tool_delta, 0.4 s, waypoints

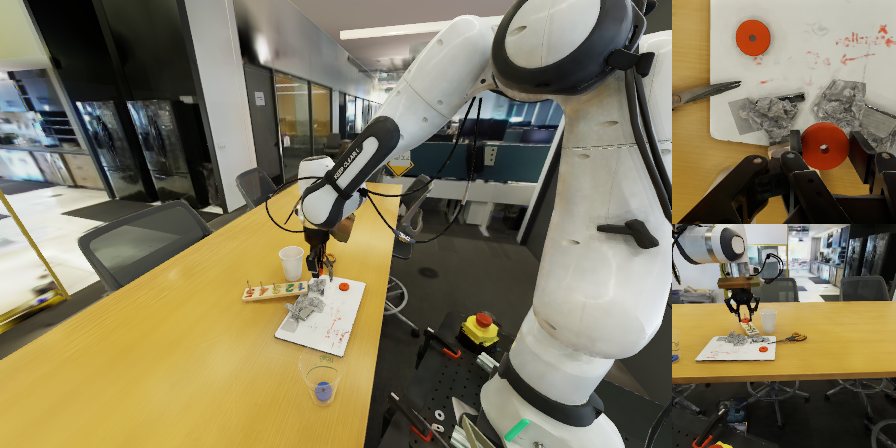R -55 443 598, 0 100 3, -20 3 -98, 37. Camera 565, 0 43 90, 100 0 0

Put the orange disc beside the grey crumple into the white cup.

R386410477497502541463
